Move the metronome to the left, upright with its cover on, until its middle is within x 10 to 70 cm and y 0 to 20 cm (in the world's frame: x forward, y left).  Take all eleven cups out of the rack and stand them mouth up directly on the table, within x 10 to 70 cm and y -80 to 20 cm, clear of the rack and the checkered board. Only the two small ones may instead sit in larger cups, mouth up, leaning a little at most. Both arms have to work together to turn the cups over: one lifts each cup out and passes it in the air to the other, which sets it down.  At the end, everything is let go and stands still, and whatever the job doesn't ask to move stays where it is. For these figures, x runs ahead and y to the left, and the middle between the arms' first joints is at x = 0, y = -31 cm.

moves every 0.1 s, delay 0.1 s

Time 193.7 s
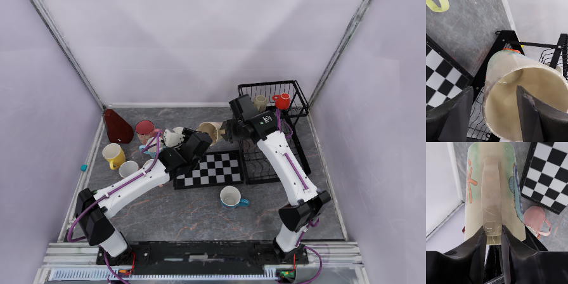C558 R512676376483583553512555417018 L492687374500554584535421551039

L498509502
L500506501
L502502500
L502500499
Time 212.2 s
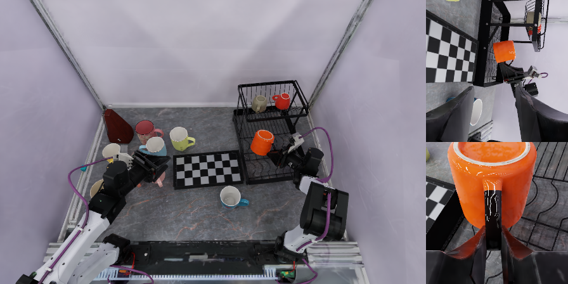C558 R563721380441524577580532551016 L461689352551530581530406517048

R484470475487509509490 L536474522514492476500
R484474477489508508490 L530474519514493478500
R479471477488509509490 L527483516510494482500
R476470478487510510490 L523488513508495485500
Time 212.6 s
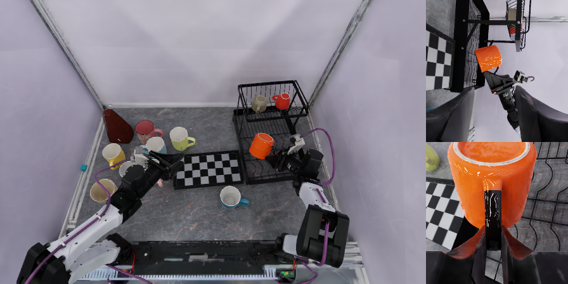C558 R559715372446531578581544538016 L473690356553517583515402510048

R479475482489509509490 L518488509507496488500
R475472484489510509490 L511491506505496492500
R473470489488512509490 L502489505504496494500
R476470494491511507490 L499487505504496495500
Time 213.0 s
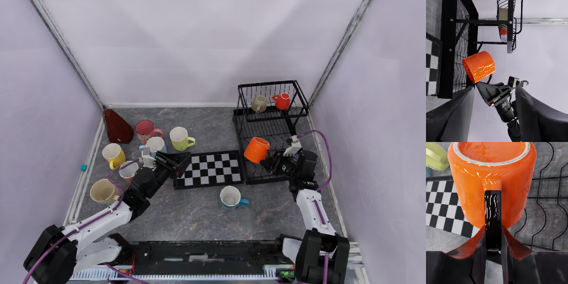C558 R552713365450541576580555523016 L479690358553510584508401507048

R472461498492511508490 L500491504502497496500
R472454503493514508490 L500493503501498497500
R478456507497513507490 L500495503501498497500
R475452507496513509490 L501495502501498498500
